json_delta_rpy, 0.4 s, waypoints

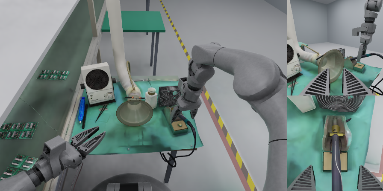R 617 -258 93, 12 1 -99, 22 -98 1, 101. L 468 115 192, 74 -65 -14, -66 -75 0, 29. Camera 14 -24 816, 73 -5 -68, -4 -100 3

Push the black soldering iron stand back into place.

{"right": {"position": {"x": -8.9, "y": -0.3, "z": 89.4}, "rotation": {"roll": 0.4, "pitch": -0.3, "yaw": -0.2}, "grip": 0.85}, "left": {"position": {"x": -0.1, "y": -0.1, "z": 0.0}, "rotation": {"roll": -0.1, "pitch": 0.0, "yaw": 0.0}, "grip": 0.25}}
